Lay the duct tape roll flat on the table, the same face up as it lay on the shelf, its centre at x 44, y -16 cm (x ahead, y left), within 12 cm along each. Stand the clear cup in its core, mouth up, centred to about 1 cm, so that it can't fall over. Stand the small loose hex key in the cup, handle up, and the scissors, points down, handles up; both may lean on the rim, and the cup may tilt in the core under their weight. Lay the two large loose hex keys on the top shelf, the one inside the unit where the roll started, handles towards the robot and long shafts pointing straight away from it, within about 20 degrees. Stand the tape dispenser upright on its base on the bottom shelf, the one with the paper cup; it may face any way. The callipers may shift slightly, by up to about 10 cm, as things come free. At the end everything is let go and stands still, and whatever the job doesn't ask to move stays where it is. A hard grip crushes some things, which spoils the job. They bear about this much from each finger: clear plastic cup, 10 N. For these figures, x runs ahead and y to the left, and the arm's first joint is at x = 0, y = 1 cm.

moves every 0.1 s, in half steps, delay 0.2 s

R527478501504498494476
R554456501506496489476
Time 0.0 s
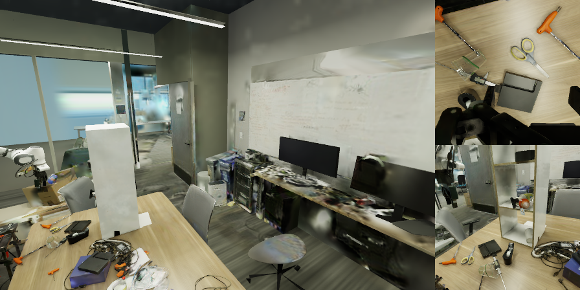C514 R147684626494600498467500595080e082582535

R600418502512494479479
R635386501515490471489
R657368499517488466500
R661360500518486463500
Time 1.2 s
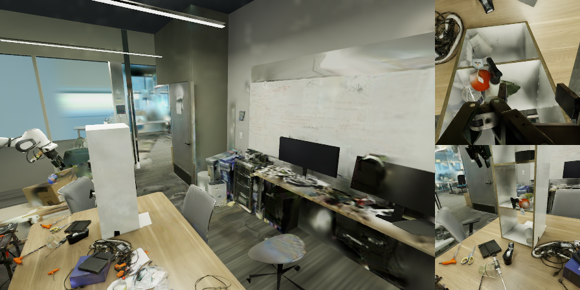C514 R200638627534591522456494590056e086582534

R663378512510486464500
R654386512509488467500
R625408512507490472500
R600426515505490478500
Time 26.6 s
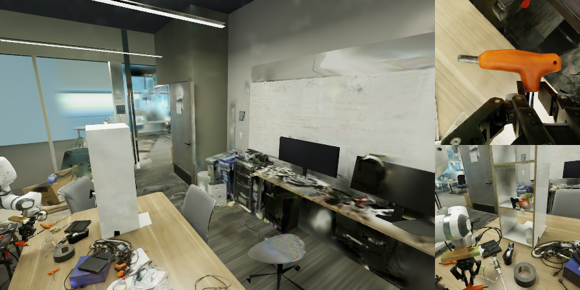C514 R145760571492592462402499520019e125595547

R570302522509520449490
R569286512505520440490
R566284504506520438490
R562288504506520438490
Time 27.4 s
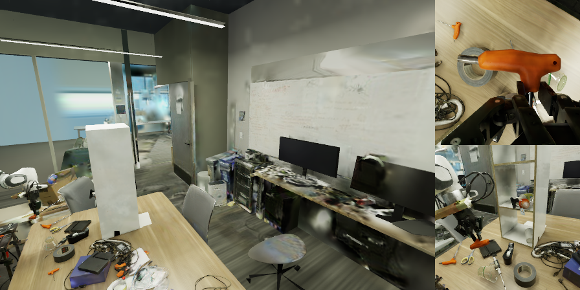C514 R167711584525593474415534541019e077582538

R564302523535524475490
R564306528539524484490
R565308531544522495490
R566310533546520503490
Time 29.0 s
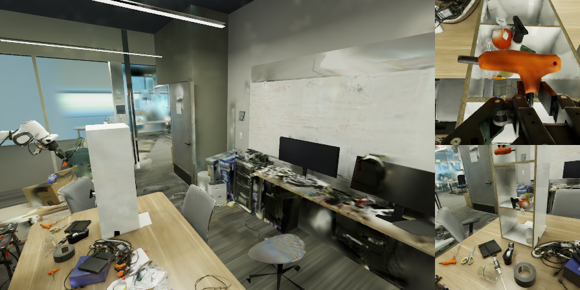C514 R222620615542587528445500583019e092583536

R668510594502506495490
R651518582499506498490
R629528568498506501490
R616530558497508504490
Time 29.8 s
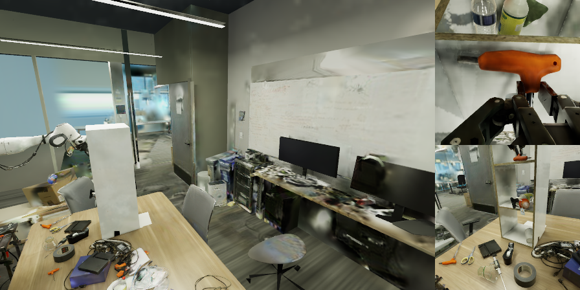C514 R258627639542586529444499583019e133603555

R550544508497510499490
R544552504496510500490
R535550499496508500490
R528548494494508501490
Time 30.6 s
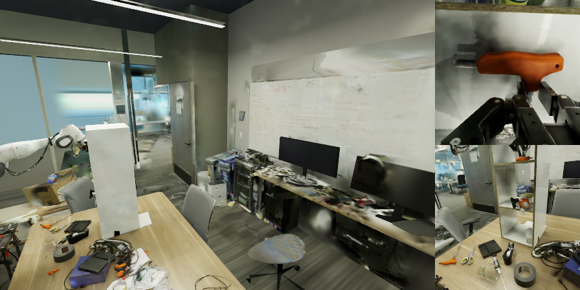C514 R265629644543585531444498583019e141613560

R518540487492508502490
R518538487492508502490
R517538485492508502490
R517538485492508502490
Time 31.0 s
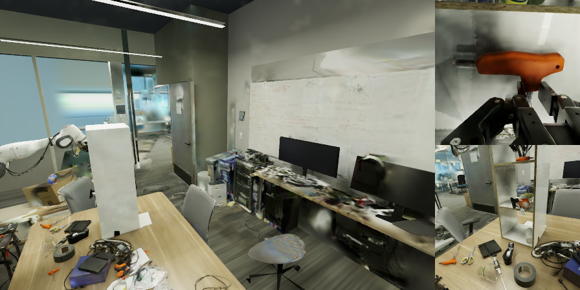C514 R265629644543585531444498583019e141613561

R516536486492508502490
R516536486492508502490
R515536484492508502490
R515536484492508502490
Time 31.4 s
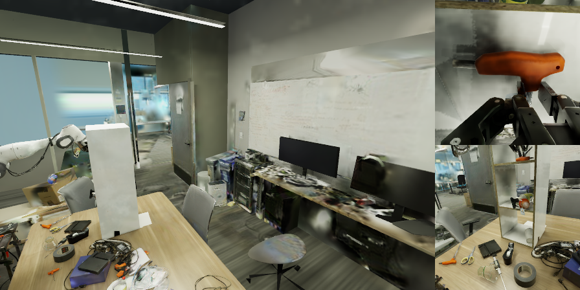C514 R265629644543585531444498583019e141614561

R515536484492508502490
R521544488492508502490
R524552491492508502490
R530560493492508502490
R531568495492508502490
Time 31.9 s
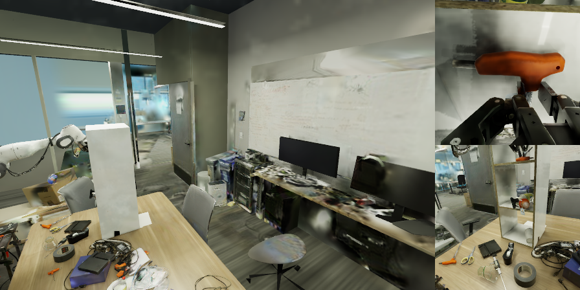C514 R265629644543585531444498583019e142614561

R531574495492508502490
R531576495492508502490
R527570492492508502490
R524568489492508502490
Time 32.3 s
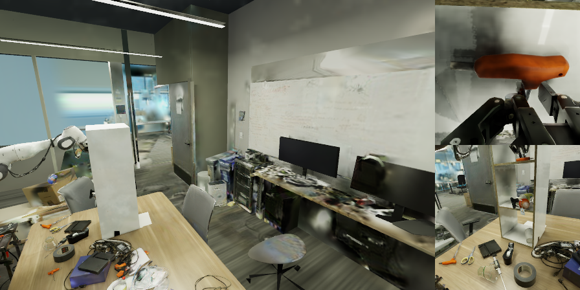C514 R267632645543584532444497583019e143616562

R522566490492508502490
R522566490492508502490
R522568490492508502490e512522507
R522566490492508502490e512522507
R522568490492508502490e512522507
R522568490493508503490
R513538490491508504490e516532515
R507508490491508504490
R507508490493508503526
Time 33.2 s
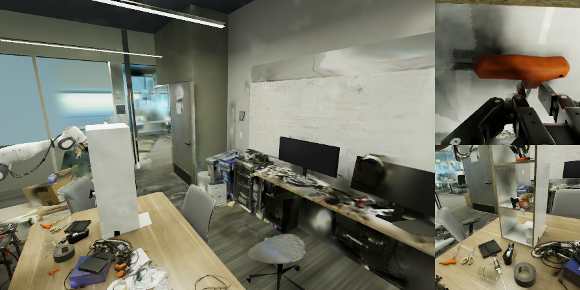C514 R267632645544584532444497583019e143617562

R509508491494508501526e519550526
R517510490495510498526e512534516
R517508490496508497518
R514508491499506498508e506514504
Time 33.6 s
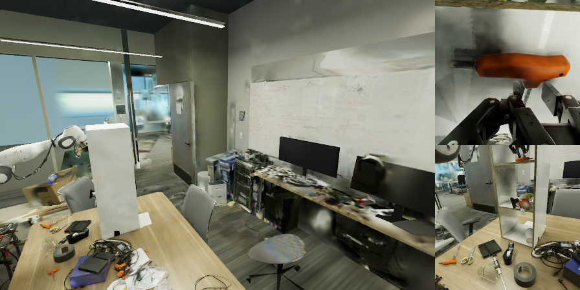C514 R266632645542586529445498583031e145622565

R511508490500506500500e506508499
R509508491
R506506493
R505502491
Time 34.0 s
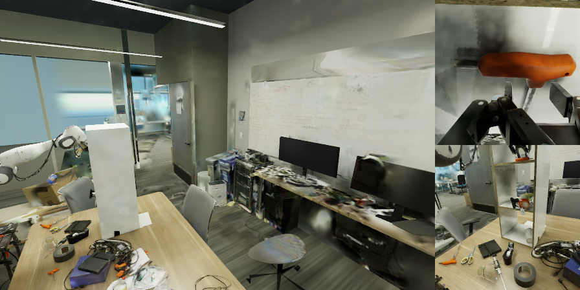C514 R267632645543586528446500584044e146625567

R503500492
R502500495
R500500496
R491480491
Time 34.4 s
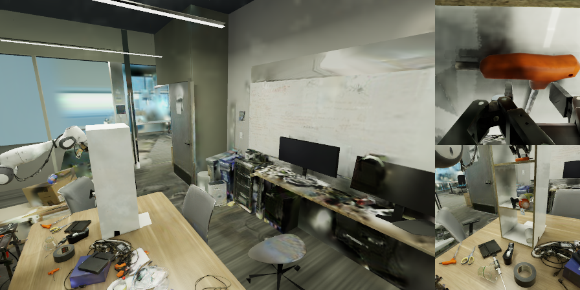C514 R268633645543586528447499585044e146625567

R483462488
R471456480
R466464479
R449472471
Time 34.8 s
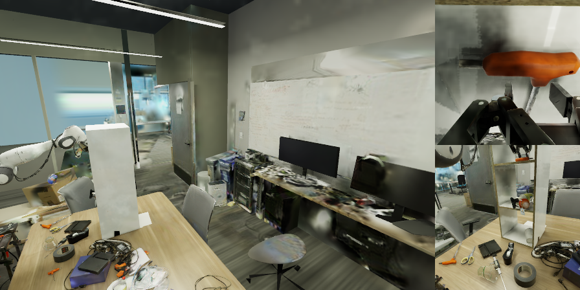C514 R268630644544585528448499585044e145622566

R429482461
R407488453e390344406
R376498439498498505500e363338396
R352518426493498508500
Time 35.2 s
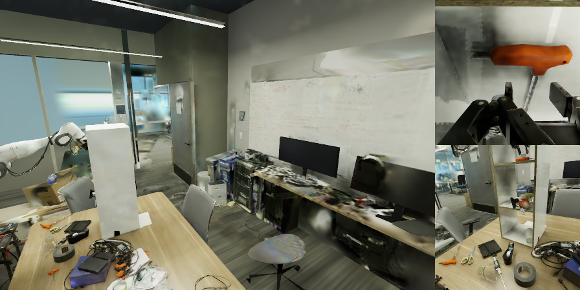C514 R265624641546584528448499586044e140613562

R325554410484498514500
R500500500500500500500
R500500500
R503492501
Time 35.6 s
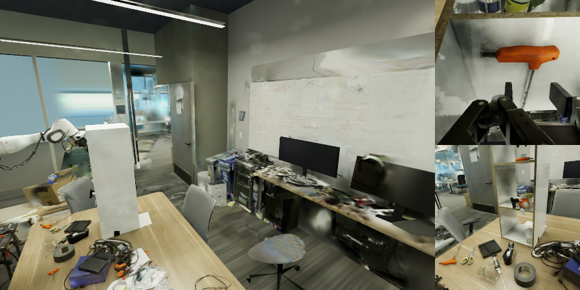C514 R259618635545584530449497586044e133603555

R501496502
R498498505
R498500505
R498500505
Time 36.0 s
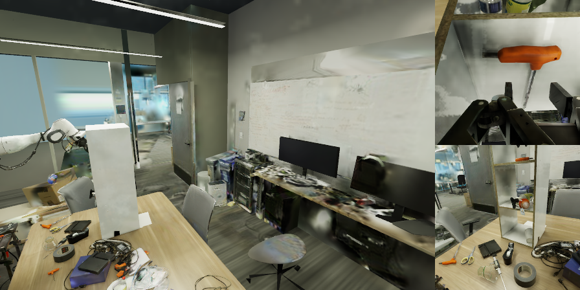C514 R260617635546584530450497586044e133602554

R476512496
R455524484
R423534468499498503500
R393538451496498506500
R351540428492496511500
R321542414488494512500
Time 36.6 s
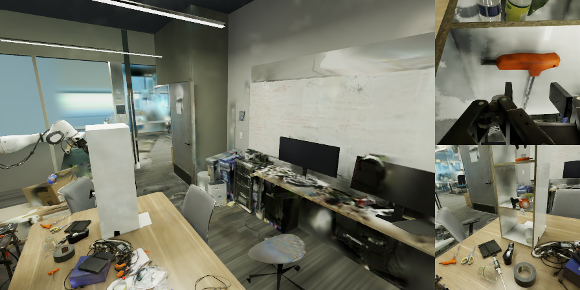C514 R257620634546584530449497586044e128599552

R301564419486490513500
R293586427485486511500
R305622457486478507500
R321648480488472503500
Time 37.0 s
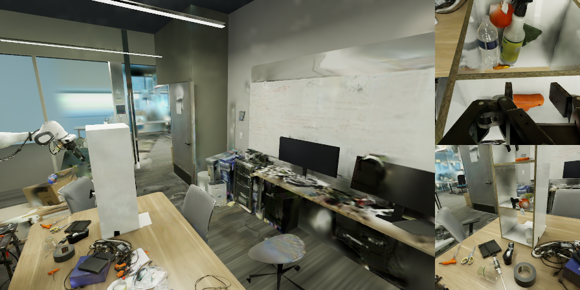C514 R237624626539588526449497586044e112588544

R339664500492468502500
R349670511493464499500
R357666516495462498500
R360660517495462498500
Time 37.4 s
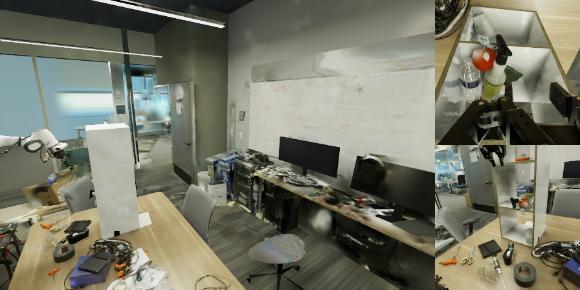C514 R213643626531592525439499579044e096583539

R361654519496462497500
R364650520496464497500
R365650519496466497500
R368648520496466497500
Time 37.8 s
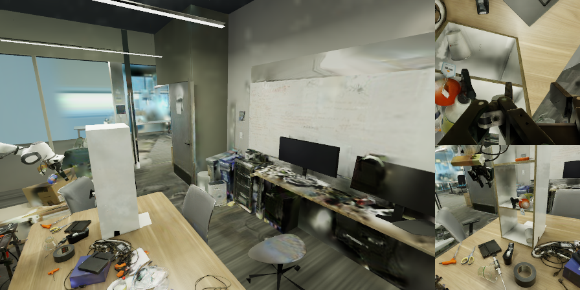C514 R194668632524593527426499567044e090582538

R371648521496468497500
R373650526498470496500
R377654529498474496500
R379656530499476498500
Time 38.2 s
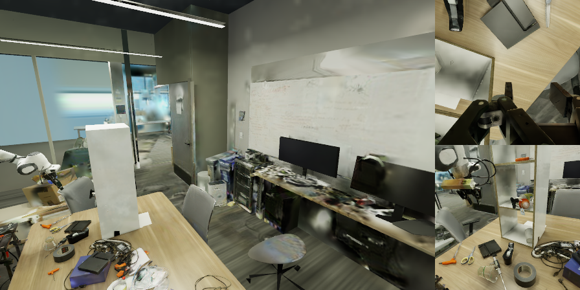C514 R175690636519594528417500556044e090582540

R380656532497480499500
R382656531497482499500
R382656535497486499500
R378658537500486500500
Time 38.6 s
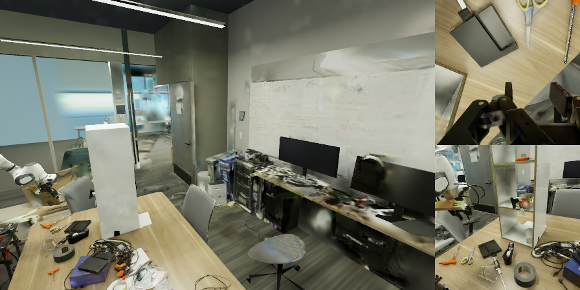C514 R155716642515595528411501545044e097585549

R376660538501488502500
R376660538500488504500
R377658540499488503500
R383656546499486503500
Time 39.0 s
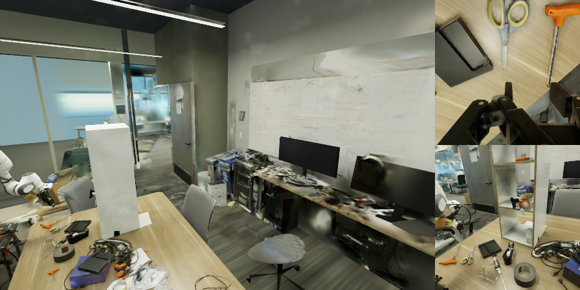C514 R139736647513595527409501541044e105591562

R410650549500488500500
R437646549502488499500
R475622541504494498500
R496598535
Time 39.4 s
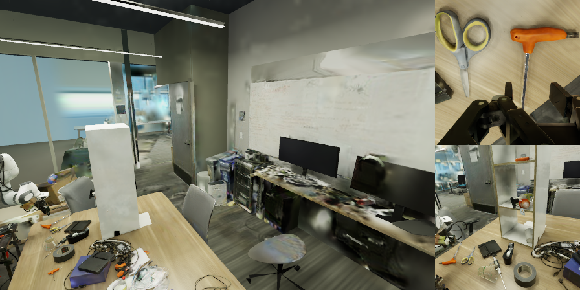C514 R122758652509596526406500535044e102604582

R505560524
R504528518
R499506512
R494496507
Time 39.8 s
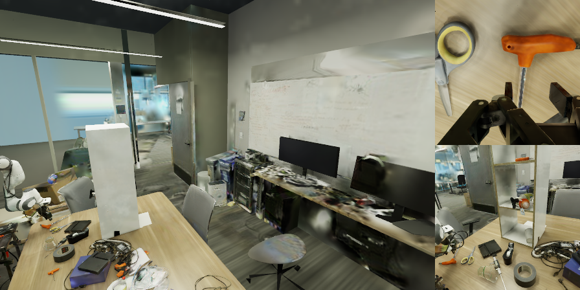C514 R120773656509596526406500533044e102616594

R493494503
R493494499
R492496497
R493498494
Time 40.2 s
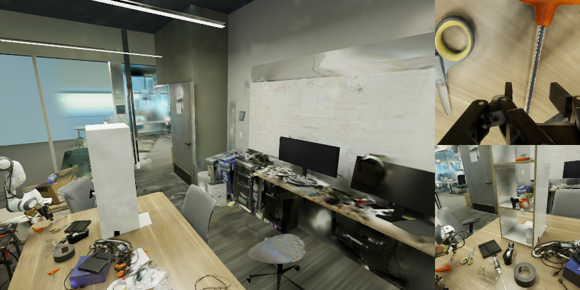C514 R121774658509596527406500533044e102618595

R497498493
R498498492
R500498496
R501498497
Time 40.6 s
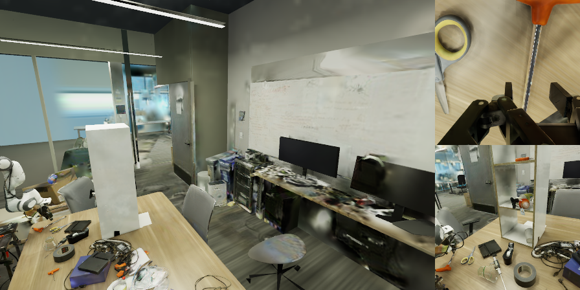C514 R120774658510596528406500533044e101618595

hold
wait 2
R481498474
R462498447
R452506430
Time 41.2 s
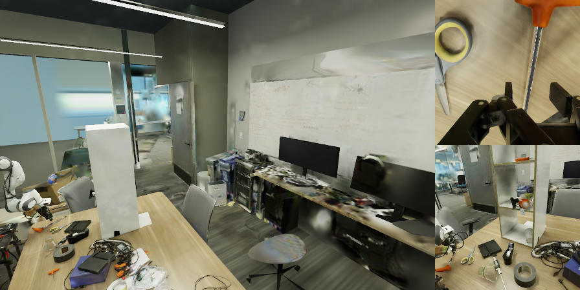C514 R120774657510595528406500533044e101618595

R447512425
R465530448
R481546469
R495556489
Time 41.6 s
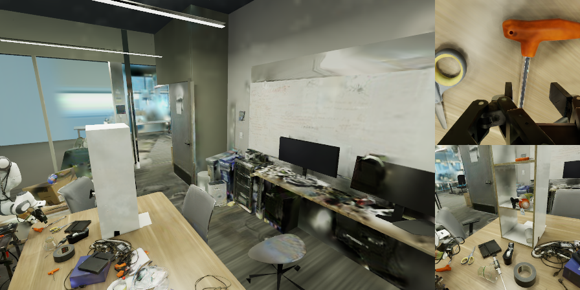C514 R113775648509595528406500533044e097618596

R502562499
R503562507
R504562514
R503548516
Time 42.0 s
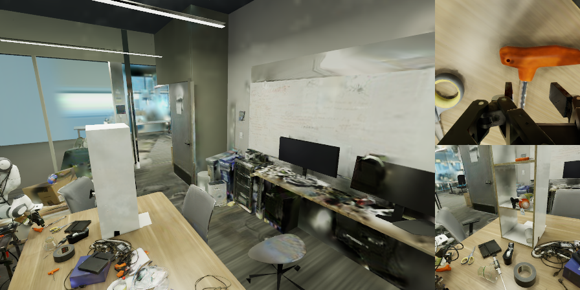C514 R112781644510596527406500534044e095622599

R501534515
R501522515
R498514514
R497512512500500500460
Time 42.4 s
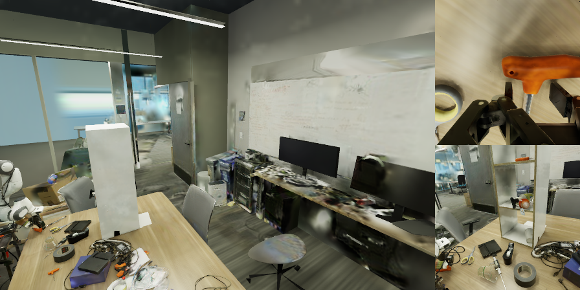C514 R112786644510596527406500534044e095628602

R498512510500500500460
R497512508500500500460
R498510505500500500469
R497506504499500503478
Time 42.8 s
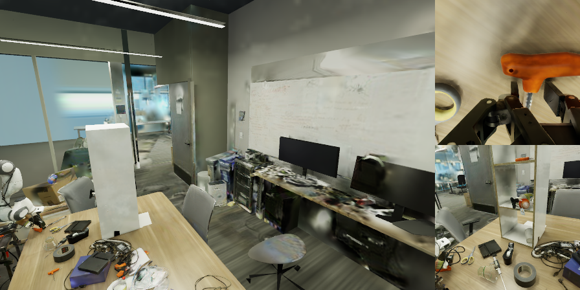C514 R112787645510596528406500534027e095628602

R496506502499500503481
R496506502499500503481
R496506502499500503481
R496506502
R496506502
R496506502
R498506501
R498468501
R498430501
R497382499
R496340497
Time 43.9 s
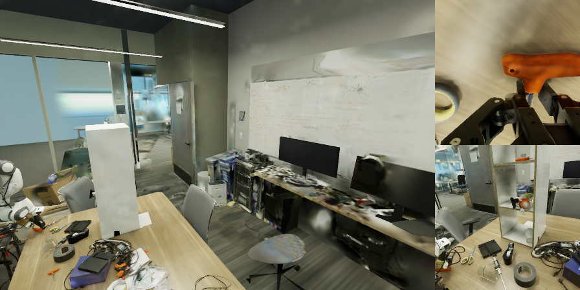C514 R112787646510595528406500534019e095628602

R497332488
R494342478
R495386469
R495426467
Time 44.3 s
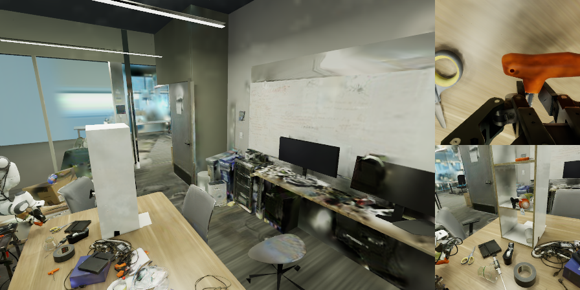C514 R113772650511595529406500535019e094616595

R496456469
R498472472
R499478478
R500476482
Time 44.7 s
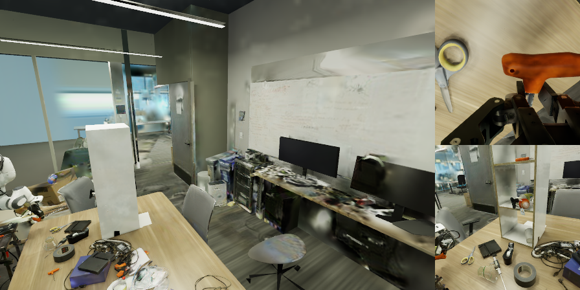C514 R112763648510595528407500536019e094607588

R500476487
R500478491
R500484496
R497492499
